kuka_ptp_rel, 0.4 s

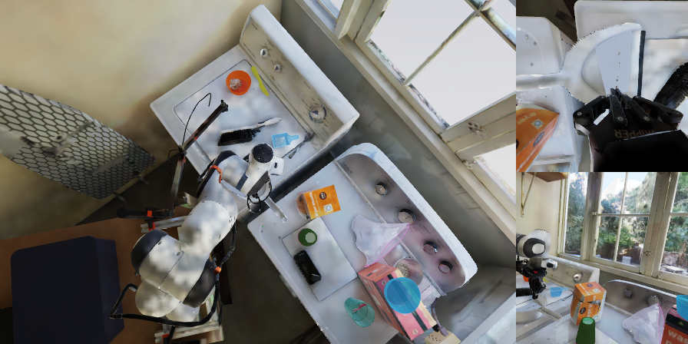R joints 27 10 16 -131 -2 140 20, 374 370 82, -4 2 -100, -41 91 4, 4. Camera 320 123 1345, 4 19 -98, 98 -20 1

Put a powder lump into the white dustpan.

PTP_REL {A1 0.05, A2 0.84, A3 -0.06, A4 -1.13, A5 -0.95, A6 1.91, A7 -0.21}
GRIP(0.0)
